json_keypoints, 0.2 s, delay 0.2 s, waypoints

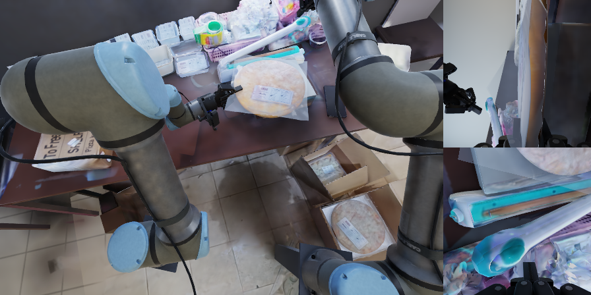R 890 -126 244, 20 43 -88, -29 88 37, 0. L 611 74 107, 57 -82 -2, -4 0 -100, 19. Camera 82 0 759, 38 15 -92, 16 -98 -9
{"right": {"points": [866.3, -177.4, 349.1, 893.1, -134.4, 239.8, 887.3, -116.7, 247.2]}, "left": {"points": [542.7, 172.8, 108.5, 610.2, 74.0, 87.0, 611.5, 74.2, 126.0]}}

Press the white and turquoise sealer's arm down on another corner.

{"right": {"points": [866.1, -177.3, 349.8, 892.9, -134.2, 240.6, 887.1, -116.5, 248.0]}, "left": {"points": [476.3, 127.0, 111.0, 568.8, 50.8, 99.5, 569.3, 51.0, 119.5]}}
